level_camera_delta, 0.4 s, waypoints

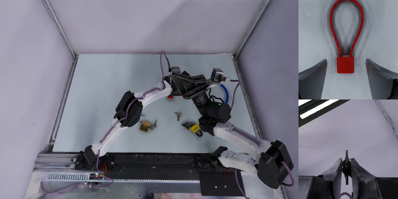R 92 513 399, -53 -71 46, 4 52 85, 14. L 129 917 595, 0 77 64, 100 1 0, 63. Camera 966, 0 86 51, 100 0 0

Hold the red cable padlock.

R499499501499500500486 L499499500499500500500
